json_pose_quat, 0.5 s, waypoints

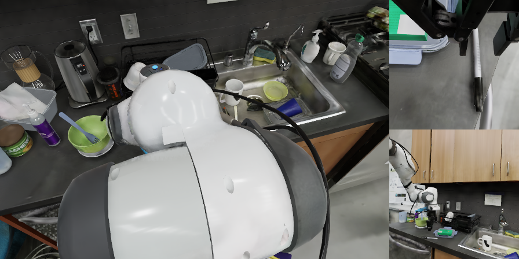R 473 -52 208, 0 2 -100, -94 -33 -1, 37. Camera 0 19 927, 57 -21 -79, -34 -94 1
{"arm": {"position": [0.473, -0.052, 0.208], "rotation": [0.007, -0.816, 0.578, 0.004], "gripper": 0.037}}

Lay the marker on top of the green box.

{"arm": {"position": [0.467, -0.055, 0.139], "rotation": [0.001, -0.814, 0.581, -0.001], "gripper": 0.036}}
